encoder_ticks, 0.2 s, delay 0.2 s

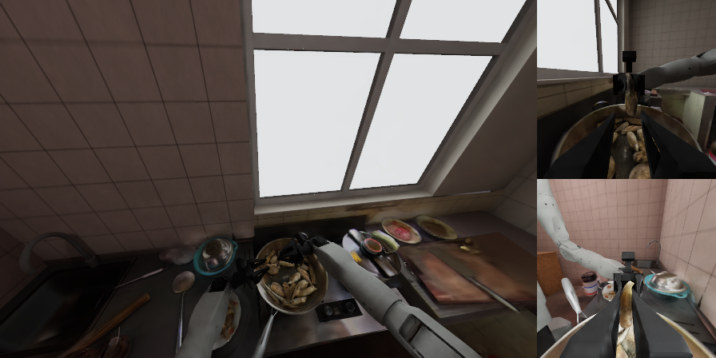R joints -29 -23 42 64 -42 14 87, 539 12 239, -33 94 9, 95 33 0, 15. L joints 0 13 -8 -79 27 -18 70, 525 73 201, 31 -92 25, -95 -32 1, 39. Torso joints -157. Base. Camera 149 61 870, 86 0 -51, -1 -100 0
1719,1787,2530,2776,1576,2209,3035,15,2044,2194,1957,1151,2353,1840,2839,39,-157,0,0,2048

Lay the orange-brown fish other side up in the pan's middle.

1722,1791,2521,2764,1548,2218,3045,13,2053,2182,1945,1161,2347,1837,2837,40,-157,0,0,2048
